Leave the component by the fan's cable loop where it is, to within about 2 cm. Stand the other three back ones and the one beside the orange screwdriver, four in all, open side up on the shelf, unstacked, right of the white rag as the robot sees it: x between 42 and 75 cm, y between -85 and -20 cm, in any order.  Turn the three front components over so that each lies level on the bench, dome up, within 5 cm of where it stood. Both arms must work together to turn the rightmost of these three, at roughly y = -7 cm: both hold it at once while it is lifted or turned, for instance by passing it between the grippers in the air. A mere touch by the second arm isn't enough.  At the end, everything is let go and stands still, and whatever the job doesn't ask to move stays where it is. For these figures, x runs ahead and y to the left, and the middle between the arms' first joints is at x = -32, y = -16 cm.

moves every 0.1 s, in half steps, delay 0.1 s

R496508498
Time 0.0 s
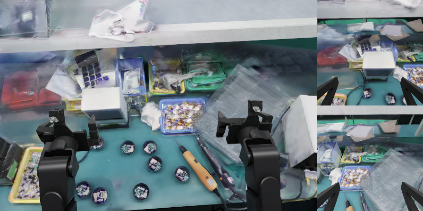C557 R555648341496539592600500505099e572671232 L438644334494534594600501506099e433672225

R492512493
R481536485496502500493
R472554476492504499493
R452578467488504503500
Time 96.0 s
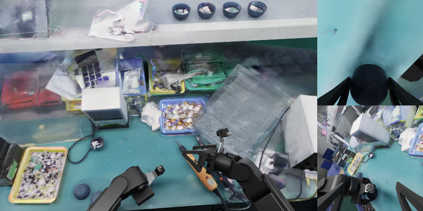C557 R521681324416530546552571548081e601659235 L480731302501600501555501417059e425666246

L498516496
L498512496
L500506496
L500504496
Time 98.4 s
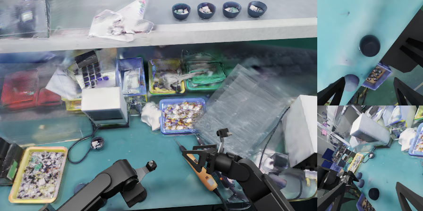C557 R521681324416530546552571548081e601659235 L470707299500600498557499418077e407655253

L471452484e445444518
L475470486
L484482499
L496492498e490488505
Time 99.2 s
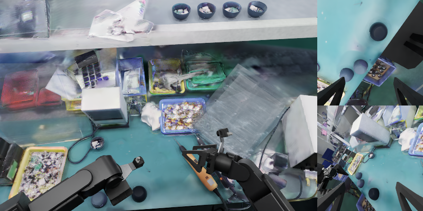C557 R521681324416530546552571548081e601659235 L463697298500600500555501417077e395643258

L496500498
hold
hold
hold
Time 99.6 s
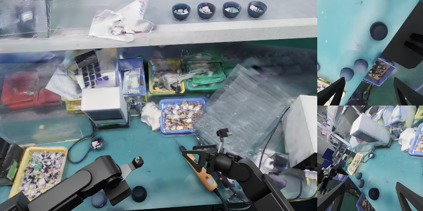C557 R521681324416530546552571548081e601659235 L462697298500600500555501417077e394642258

hold
hold
hold
hold
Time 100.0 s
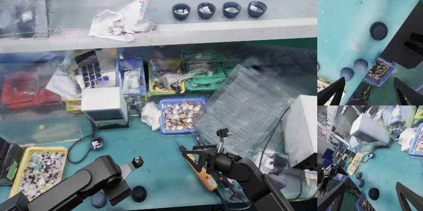C557 R521681324416530546552571548081e601659235 L462697298500600500555501417077e394642257

hold
hold
hold
hold
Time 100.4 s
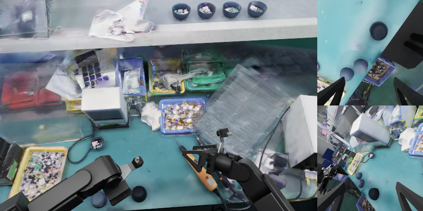C557 R521681324416530546552571548081e601659235 L462697298500600500555501417077e394642257

hold
hold
hold
hold
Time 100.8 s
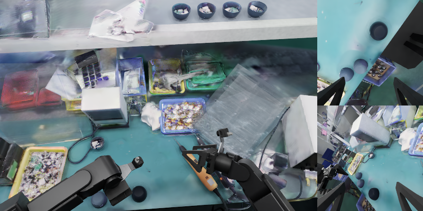C557 R521681324416530546552571548081e601659235 L462697298500600500555501417077e394642257

done
